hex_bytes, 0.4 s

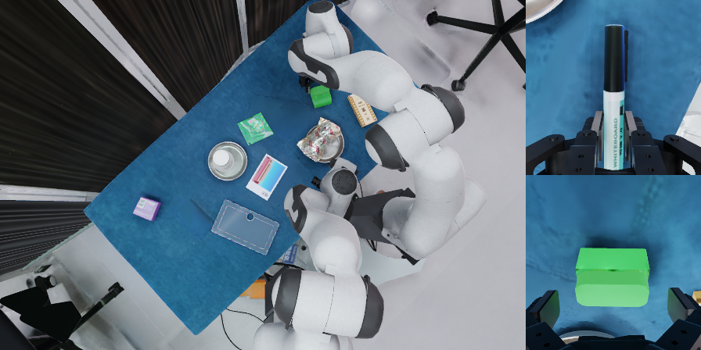R 194 1440 448, 12 90 -42, 95 2 30, 85. L 214 1471 97, 0 100 0, 89 0 -46, 15. Camera 1496, 0 99 10, 100 0 0

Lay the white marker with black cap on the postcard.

7FB7FE7FA7FD81180000A7A76D44E97F67F5772FFF
